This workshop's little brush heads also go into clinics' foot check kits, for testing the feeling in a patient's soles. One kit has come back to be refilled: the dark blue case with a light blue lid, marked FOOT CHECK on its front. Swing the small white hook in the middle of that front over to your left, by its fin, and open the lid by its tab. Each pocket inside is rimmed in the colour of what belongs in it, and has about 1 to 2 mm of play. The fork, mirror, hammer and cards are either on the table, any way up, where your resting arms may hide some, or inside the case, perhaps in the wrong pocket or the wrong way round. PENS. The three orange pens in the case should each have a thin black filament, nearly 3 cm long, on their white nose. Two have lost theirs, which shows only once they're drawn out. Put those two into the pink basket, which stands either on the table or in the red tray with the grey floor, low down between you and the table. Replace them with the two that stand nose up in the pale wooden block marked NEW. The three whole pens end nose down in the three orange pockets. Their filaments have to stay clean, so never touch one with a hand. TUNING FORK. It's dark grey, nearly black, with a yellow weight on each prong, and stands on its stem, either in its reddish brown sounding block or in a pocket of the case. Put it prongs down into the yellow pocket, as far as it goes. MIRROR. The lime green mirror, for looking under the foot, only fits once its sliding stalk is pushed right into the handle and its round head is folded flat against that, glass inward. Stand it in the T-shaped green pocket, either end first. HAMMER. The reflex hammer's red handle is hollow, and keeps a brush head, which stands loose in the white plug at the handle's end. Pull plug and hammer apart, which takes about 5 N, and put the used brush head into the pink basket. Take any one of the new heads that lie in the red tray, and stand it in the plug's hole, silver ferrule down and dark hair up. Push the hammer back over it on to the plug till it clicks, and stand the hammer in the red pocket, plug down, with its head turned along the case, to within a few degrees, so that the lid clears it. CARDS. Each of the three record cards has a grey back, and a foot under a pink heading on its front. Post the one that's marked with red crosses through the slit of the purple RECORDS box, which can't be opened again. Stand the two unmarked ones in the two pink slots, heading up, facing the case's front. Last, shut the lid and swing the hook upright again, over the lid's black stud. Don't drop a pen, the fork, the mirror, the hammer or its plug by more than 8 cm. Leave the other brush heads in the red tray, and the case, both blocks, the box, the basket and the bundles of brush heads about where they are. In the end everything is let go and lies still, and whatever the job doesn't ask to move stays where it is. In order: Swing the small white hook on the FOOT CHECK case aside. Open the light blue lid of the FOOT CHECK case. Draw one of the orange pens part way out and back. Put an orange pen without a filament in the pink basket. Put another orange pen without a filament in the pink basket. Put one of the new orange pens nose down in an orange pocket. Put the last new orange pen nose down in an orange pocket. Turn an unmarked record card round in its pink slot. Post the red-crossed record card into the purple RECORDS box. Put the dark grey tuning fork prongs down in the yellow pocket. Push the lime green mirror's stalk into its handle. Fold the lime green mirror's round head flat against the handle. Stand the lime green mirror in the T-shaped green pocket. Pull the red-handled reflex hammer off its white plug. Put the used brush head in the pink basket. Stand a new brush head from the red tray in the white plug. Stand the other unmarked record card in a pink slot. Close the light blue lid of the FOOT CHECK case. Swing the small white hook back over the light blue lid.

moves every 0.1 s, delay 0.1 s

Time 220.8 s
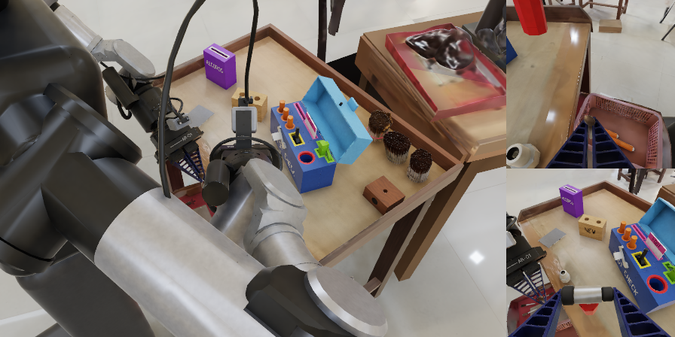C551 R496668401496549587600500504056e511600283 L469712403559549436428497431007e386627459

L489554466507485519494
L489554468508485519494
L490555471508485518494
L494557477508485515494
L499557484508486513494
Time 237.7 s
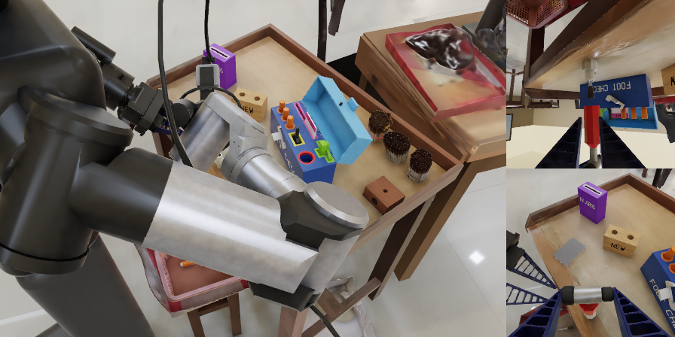C551 R478672427493558581600501508056e516615316 L463690428578559481525499597021e344627441

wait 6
R501505499
R500509498
R500512498
R500511499499500500490
R501511500
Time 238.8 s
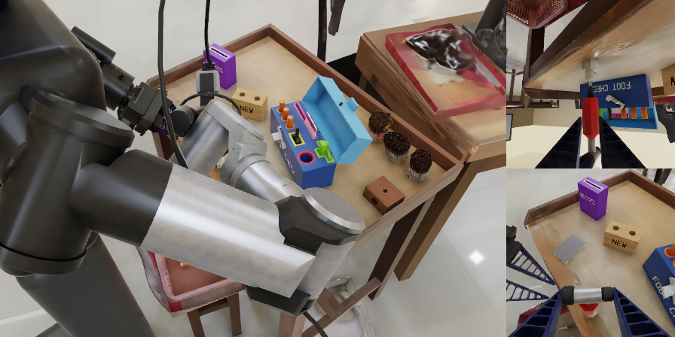C551 R478676426493558581600501508056e515617316 L463690428578559481525499597021e344627441

R500511500
R500511500
R500510500
R501506501
R500502500
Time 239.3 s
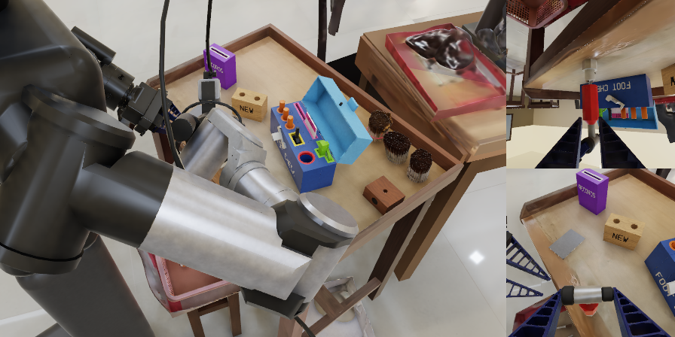C551 R478681426494559581600500508056e513619316 L463690428578559481525499597021e344627441

hold
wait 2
R499502500
R499504499501500500490
R499506499
R500506499
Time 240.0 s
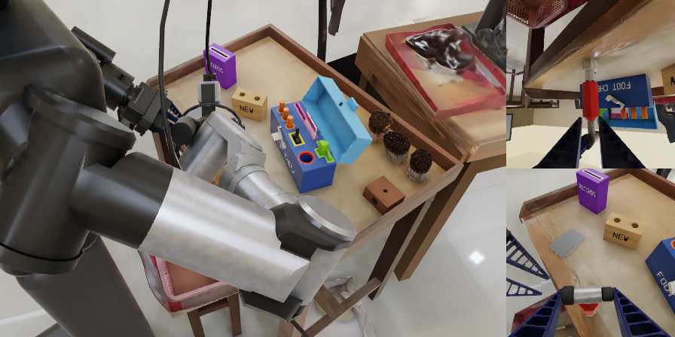C551 R478682426494558581600500508056e513620315 L463690428578559481525499597021e344627441

R500506501
R501506501
R500504500
hold
hold
